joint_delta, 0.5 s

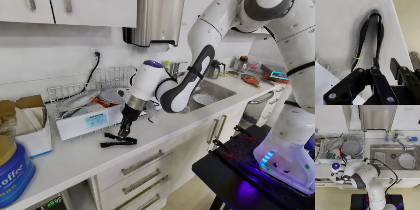R joints 13 38 30 -118 -43 169 14, 439 491 207, 15 32 -94, -87 49 2, 28. Camera -38 701 669, 66 -56 -50, -60 -79 9

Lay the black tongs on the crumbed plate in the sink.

R534513467515477512519501
